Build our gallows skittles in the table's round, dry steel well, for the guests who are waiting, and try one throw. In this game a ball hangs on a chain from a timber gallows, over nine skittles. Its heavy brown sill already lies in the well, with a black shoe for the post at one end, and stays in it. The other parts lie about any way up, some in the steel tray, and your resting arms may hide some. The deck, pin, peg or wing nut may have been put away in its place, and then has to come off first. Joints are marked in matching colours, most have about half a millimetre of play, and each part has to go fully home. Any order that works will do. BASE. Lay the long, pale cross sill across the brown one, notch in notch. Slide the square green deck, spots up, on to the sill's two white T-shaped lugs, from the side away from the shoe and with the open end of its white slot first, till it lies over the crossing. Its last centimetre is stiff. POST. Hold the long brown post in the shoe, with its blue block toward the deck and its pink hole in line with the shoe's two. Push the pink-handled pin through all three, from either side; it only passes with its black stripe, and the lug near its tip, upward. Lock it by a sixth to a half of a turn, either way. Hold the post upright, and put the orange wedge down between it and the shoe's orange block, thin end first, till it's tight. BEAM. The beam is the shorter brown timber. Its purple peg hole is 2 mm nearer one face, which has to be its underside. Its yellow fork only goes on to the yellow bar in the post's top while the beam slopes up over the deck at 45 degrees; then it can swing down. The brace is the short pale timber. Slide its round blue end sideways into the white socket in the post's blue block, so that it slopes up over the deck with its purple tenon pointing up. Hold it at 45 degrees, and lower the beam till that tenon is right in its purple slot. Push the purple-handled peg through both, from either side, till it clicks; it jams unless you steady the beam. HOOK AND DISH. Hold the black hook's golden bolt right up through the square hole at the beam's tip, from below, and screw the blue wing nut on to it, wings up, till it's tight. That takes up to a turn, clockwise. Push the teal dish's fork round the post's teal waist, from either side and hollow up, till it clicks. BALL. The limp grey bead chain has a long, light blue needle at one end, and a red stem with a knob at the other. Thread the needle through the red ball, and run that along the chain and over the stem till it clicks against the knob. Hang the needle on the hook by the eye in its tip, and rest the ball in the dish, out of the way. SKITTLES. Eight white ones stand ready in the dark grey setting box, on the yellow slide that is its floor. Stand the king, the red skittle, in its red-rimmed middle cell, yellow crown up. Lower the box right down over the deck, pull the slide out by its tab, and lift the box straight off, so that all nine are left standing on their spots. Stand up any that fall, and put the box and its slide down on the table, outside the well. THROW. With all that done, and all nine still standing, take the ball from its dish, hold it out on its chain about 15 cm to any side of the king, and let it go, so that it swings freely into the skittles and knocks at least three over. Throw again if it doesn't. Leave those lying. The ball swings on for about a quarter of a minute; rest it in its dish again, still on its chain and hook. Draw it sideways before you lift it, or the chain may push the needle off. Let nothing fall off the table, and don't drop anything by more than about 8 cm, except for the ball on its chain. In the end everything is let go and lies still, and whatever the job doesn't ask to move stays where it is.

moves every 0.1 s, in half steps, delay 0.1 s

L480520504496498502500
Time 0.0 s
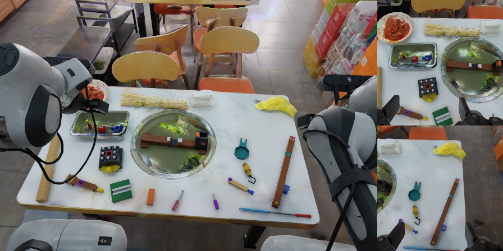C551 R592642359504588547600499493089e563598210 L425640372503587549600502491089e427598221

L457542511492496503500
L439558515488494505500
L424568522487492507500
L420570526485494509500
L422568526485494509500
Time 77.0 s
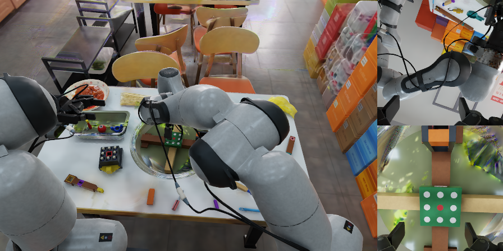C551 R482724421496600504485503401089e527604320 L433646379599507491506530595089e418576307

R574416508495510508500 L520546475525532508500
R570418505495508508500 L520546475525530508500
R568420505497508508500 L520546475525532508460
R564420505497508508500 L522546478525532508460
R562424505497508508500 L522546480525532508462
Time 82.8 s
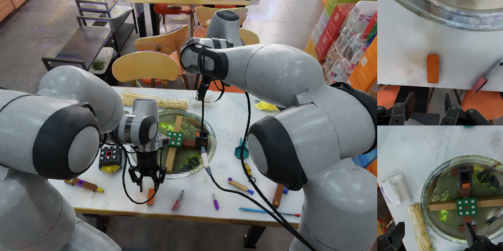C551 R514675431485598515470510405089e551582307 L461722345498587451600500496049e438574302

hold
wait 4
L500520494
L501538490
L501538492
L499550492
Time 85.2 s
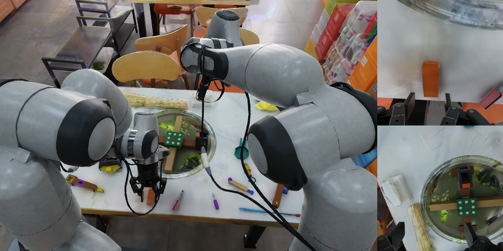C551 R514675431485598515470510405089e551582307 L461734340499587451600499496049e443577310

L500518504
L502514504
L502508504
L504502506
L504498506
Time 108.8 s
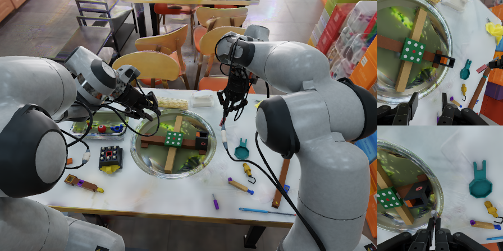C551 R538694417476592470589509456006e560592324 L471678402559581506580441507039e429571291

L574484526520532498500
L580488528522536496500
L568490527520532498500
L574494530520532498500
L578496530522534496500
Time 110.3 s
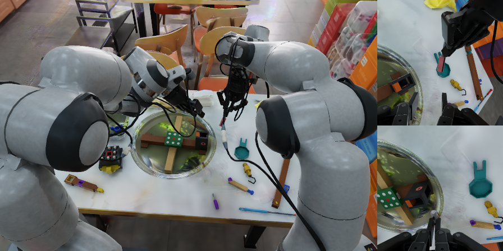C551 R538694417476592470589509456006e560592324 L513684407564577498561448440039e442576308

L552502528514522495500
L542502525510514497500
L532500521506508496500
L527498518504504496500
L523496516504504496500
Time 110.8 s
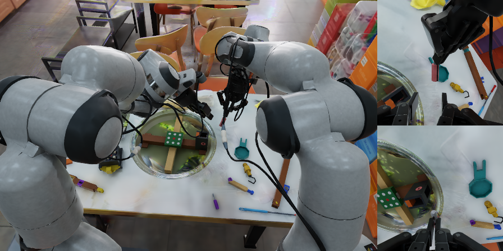C551 R538695417476592470589509455006e560592324 L520688409564577496555451433039e445578313

L521494516504502496500
L521494516
L521494516
L519494516
L515490515
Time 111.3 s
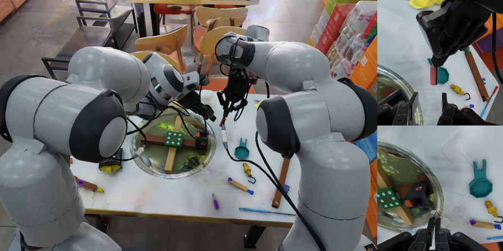C551 R538695417476592470589509455006e560592324 L523691409564577497555451432039e446579314

L511486517
L507482517
L507480517
L507480515
L507482515
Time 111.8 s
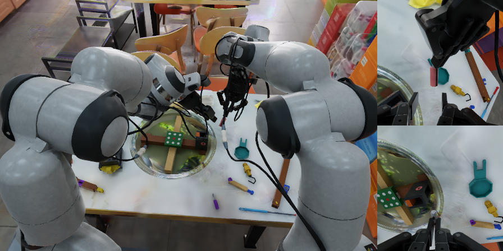C551 R538694417476592470589509455006e560591324 L523691409564577497555452432039e447580315

L505484512
L501490508
L500496504
hold
hold
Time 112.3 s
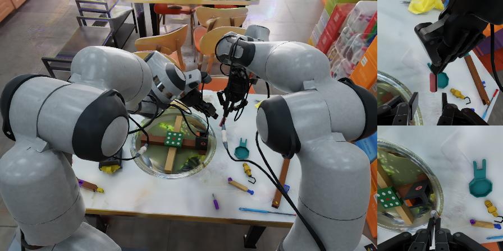C551 R538694417476592470589509455006e560591324 L524689411565576498554452431039e447580315

hold
hold
hold
hold
hold
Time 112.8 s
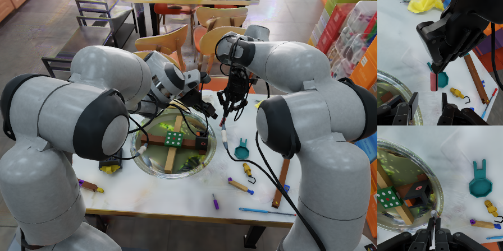C551 R538694417476592470589509455006e560591324 L524689411565576497554451431039e447580316

L516518497494502494500
L530534496491504487500
L528538498491504489500
L530544502494502494500
L532540505
L532532503
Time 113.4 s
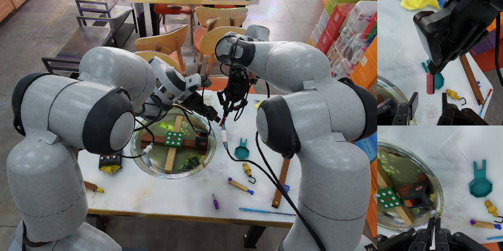C551 R538694417476592470589509455006e560591324 L529695410569572493550445433039e449583320

L530526502
L520520504
L516518505
L514518505
L514518505
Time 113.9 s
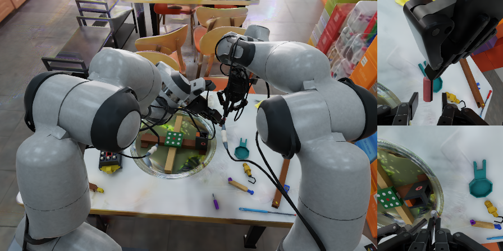C551 R538694417476592470589509455006e560591324 L533698409570571491549444433039e451585323

L516520503
L518520503
L516518503
L512514505
L506510504
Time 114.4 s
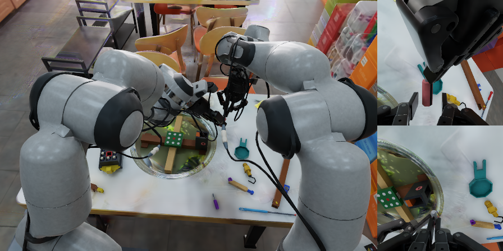C551 R538694417476592470589509455006e560591324 L535701409570571491548444433039e452586324

L504508504
L504506504
L504506504
L504506502
L502506500
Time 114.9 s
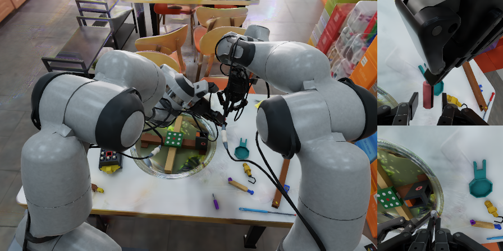C551 R538694417476592470589509455006e560591324 L535701410570571493549445433039e452586324

hold
hold
hold
hold
hold
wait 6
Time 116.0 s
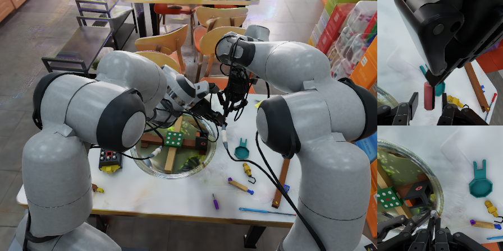C551 R538694417476592470589509455006e560591324 L535702410569572493550445433039e453586324

L500498496498502500461
L500498496498502500461
L500498496498502500462
L500498496498502500477
L500498496500502500484
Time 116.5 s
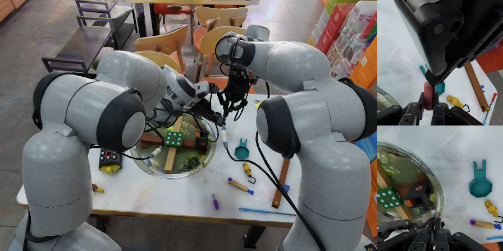C551 R538694417476592470589509455006e560591324 L535702410569572493550445433016e453586324

L500498498500502500484
L500498498500502500484
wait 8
R500500500500500500516
R500500500500500500516
R506484506500500500516
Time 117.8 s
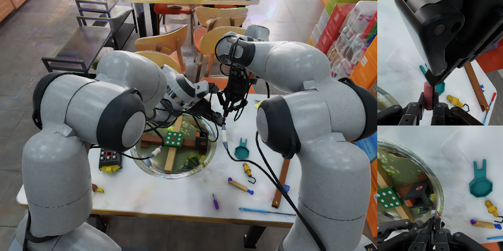C551 R538694417476592470589509455017e561591324 L535702410570571492549445432016e453586324

R509470511500500500505
R511454515 L496502506
R513442517 L496502506
R513436515 L496502506
R515434515 L496502506
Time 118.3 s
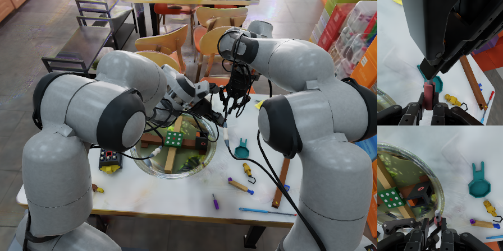C551 R540689419475593472589510455022e562590323 L536701409570571491548445432016e453586324

R533456491502498494500 L496502504
R551476466509498491500 L496502502
R563494443511498487500
R568504425515498487500
R569510413517496487500
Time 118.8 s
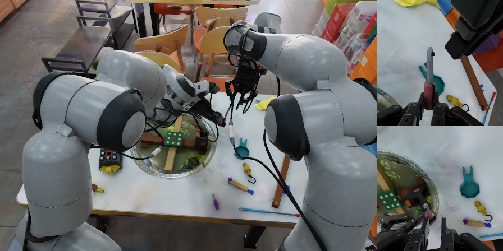C551 R548685417479595477589508454022e564586317 L535701410569572493549445432016e453586324

R565512411519496487500
R565516409519494487500
R563520409519494489500
R563522413519492489500
R563526415519492489527
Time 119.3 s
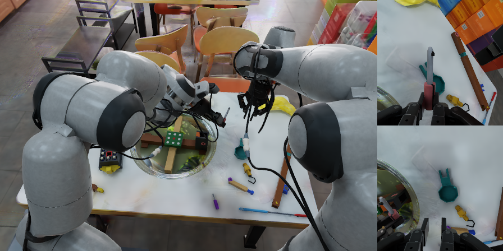C551 R561689405487598488589506454022e568577301 L535702410569572492549445432016e453586324

R565526419521492490527
R562526423519494489526
R562528423519494489512
R562530425519494489500
R562532427519496489500
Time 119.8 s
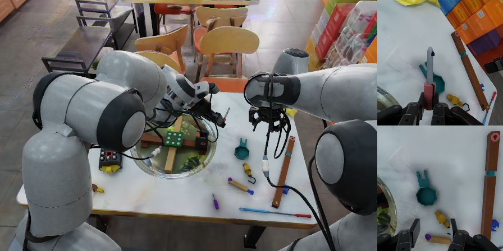C551 R574697391496600500590504456049e573573287 L535702410569572492549445432016e453586324

R562534429519496489500
R564536431519498489500
R561534433517498489500
R559536434517500491500
R559538436517500491500
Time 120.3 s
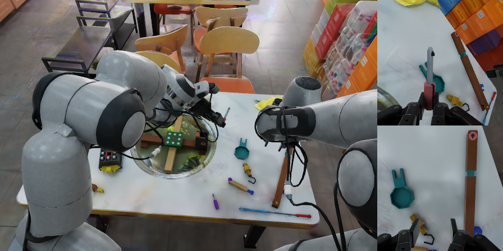C551 R585706380503599511591502458049e576571278 L535702410569572493549445432016e453586324

R557538438517502491500
R555540442517502491500
R550538450517502491500
R543534457515502493500
R537528465513502493500
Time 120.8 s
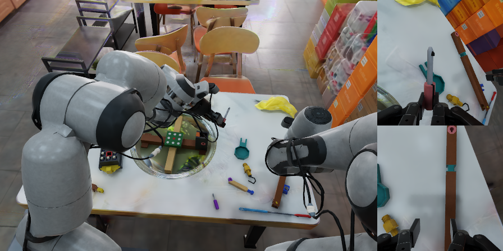C551 R594715370508597521591501459049e577571275 L535702410569572492549445432016e453586324

R528518478506502494500
R519518491
R514522501
R511524507
R511530507
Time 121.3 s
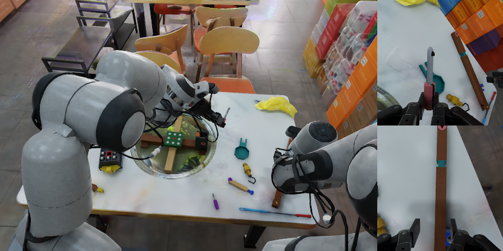C551 R596717368510597524591501458049e577571276 L535702410569572492549445432016e453586324

R514530505
R514530505
R515528507
R515522509
R515516509
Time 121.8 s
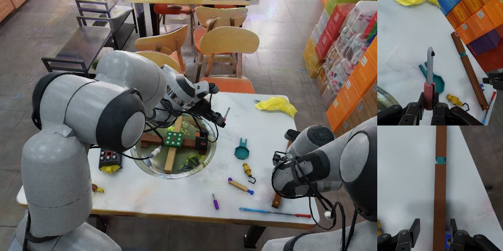C551 R596722367509597524591501458049e577572281 L535702410569572492549445432016e453586324

R513510511
R513506513
R513504513
R515504513
R513504511
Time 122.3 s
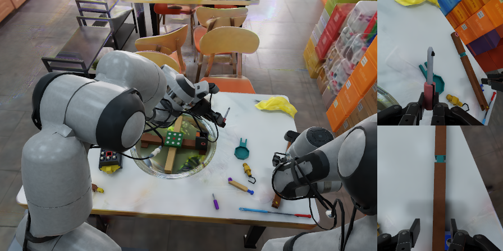C551 R597722367510597524591501458049e578572283 L535702410569572493549445432016e453586324

R511504509
R506504506
R502502502
hold
hold
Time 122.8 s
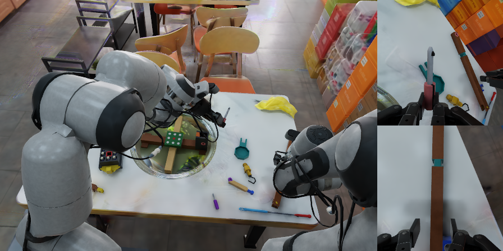C551 R598723369511597523591500458049e578572285 L535702410569572493549445432016e453586324

hold
hold
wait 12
R500518500
R500538502
R502538502
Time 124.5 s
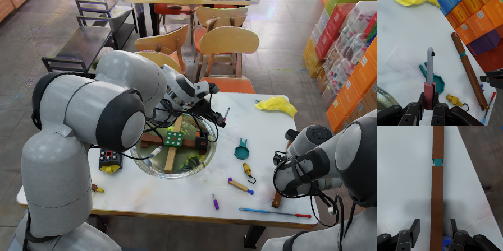C551 R598723368511597523591499458049e578573286 L535702410569572493549445432016e453586324

R504552506
R507558513
R509560517
R510560521
R508550523
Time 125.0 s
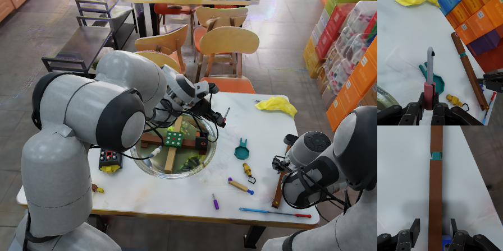C551 R598729367511597524590501457049e580574292 L535702410569572493549445432016e453586324

R506546523
R506540523
R508538521
R511538519
R511540519
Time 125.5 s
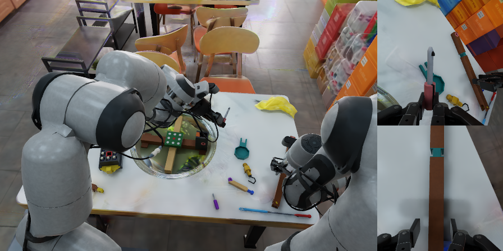C551 R598733368510597523590501457049e579577300 L535702410569572493549445432016e453586324

R511534517
R511530517e485528563
R511524515e488524555
R513520515
R513518515
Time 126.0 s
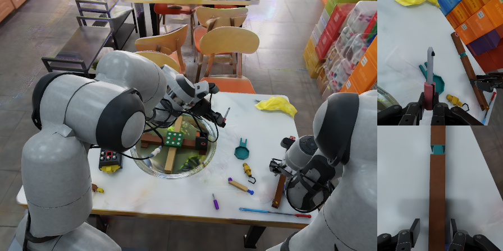C551 R598735368510597523590501457049e578578304 L535702410569572493549445432016e453586324

R511518515
R507520511
R504518504
R502514500
R502506498
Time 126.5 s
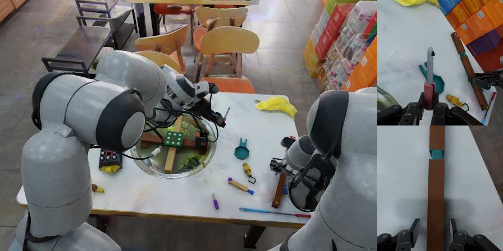C551 R599738370511597523591500458049e577580308 L535702410569572493549445432016e453586324

hold
R500494498
R500492498
R500492498
R498492498
R498492498
R498492498
R498492498
R498494498
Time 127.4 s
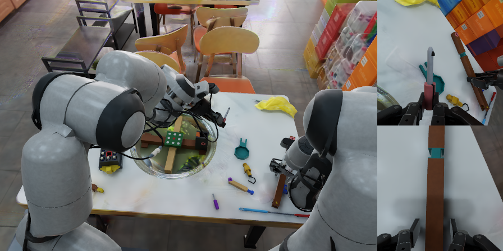C551 R599738371511597523591500458049e577581309 L535702410569572493549445432016e453586324

R498496496
R498498494
R499500492
R499500492
R498502494
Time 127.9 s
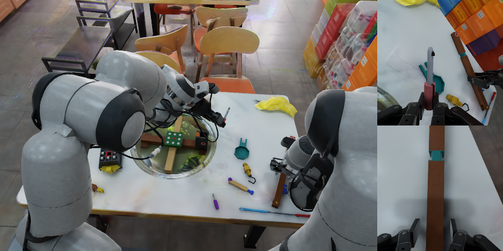C551 R599737371511597524591500458049e577580309 L535702410569572493549445432016e453586324

R498500496e496502504
hold
hold
R500500502500502498460e490500503
R500500502500502498460e490502503
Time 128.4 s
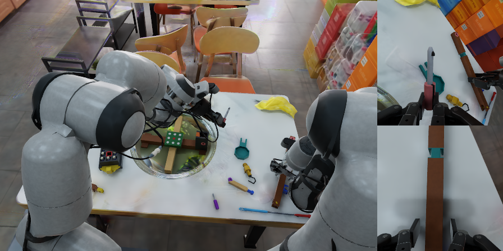C551 R599737370510597523591500458048e577580308 L535702410569572493549445432016e453586324

R500502502500502498460
R498502502500500498469
R500504500500500500475
R502504502500500500475
R504504502500500500475
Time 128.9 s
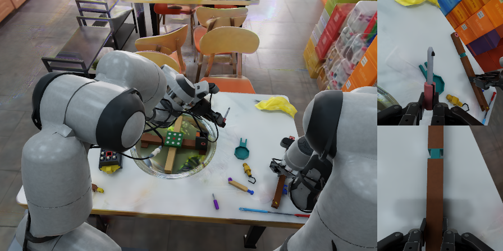C551 R598737370511597523591500458025e576580308 L535702410569572493549445432016e453586324

R504504502
R504504502
R504504502
R504504502
R504504502
R504504502
R504504502
R504504502
R504504502
R504504502
R504504502
R504504502
R504504502
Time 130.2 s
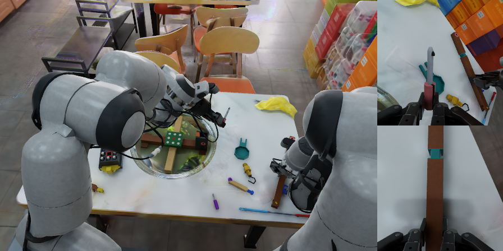C551 R599737370511597524590500457025e577580308 L535702410569572493549445432016e453586324

R504492502
R504482502
R502466500
R502448498
R500426496
R497406492
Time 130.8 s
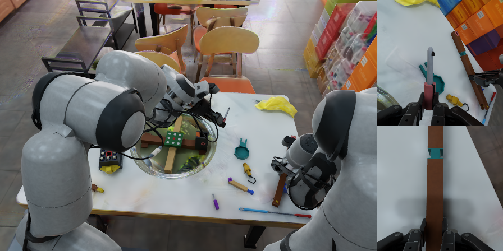C551 R601734373511597523590500456025e579578303 L535702410569572493549445432016e453586324

R487416483
R482434475
R480456472
R484472473
R486478477
